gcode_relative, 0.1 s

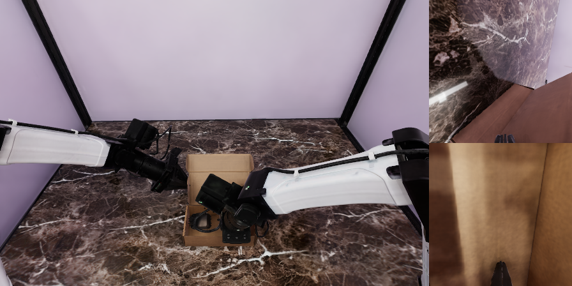R 227 -34 16, 36 12 -92, 93 -1 36, 0. L 315 79 83, -1 -82 -58, 0 -58 82, 0. Camera -87 1 580, 76 0 -65, 0 -100 -1

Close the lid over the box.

T1 G91 G1 X0.0 Y0.0 Z0.0 A0.0 B0.0 C0.0 S0.6
T2 G91 G1 X-1.6 Y-0.3 Z1.0
